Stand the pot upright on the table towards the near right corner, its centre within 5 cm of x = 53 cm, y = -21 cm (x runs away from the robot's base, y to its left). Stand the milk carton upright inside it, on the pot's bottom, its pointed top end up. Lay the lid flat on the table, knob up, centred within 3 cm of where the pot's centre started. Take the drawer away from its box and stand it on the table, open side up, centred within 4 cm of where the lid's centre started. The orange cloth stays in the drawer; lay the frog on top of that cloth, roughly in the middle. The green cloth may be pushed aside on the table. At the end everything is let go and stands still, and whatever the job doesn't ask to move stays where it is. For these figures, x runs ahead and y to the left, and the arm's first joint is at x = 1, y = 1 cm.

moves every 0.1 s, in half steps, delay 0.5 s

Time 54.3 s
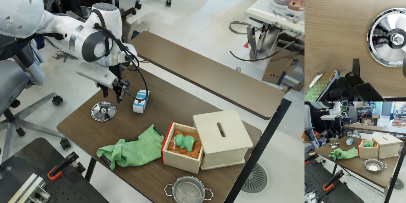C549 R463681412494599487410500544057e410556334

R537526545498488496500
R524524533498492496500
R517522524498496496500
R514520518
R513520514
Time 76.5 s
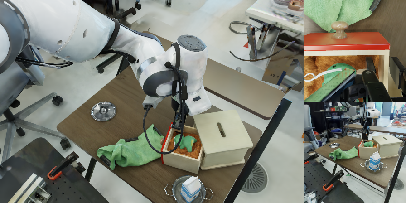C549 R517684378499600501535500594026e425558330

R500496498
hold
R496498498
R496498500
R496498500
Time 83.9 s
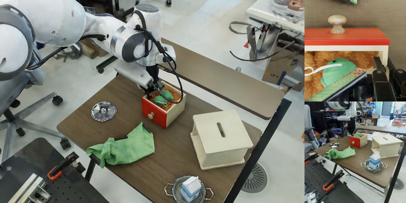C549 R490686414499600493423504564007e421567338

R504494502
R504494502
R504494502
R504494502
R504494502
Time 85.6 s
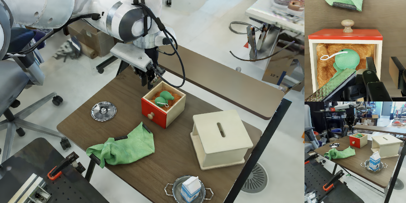C549 R488665411499600491423505563024e417556332

R493504491
R495502493
R495500495
R496498498
hold
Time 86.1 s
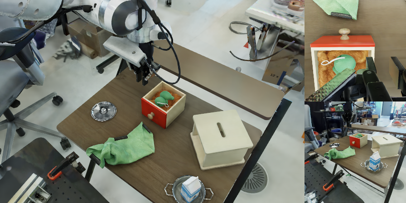C549 R485661409498600491424504565024e415550329

hold
hold
hold
hold
hold
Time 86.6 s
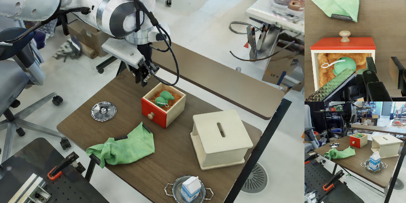C549 R484662409499600492424504564024e414550328

hold
hold
hold
hold
hold
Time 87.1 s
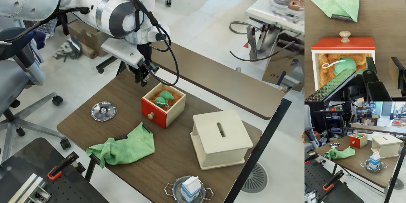C549 R484661409499600492424504564024e414549328

hold
hold
hold
hold
hold
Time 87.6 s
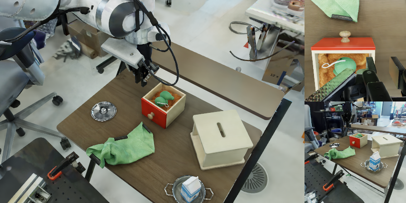C549 R484661409499600492424504564024e414549328

done
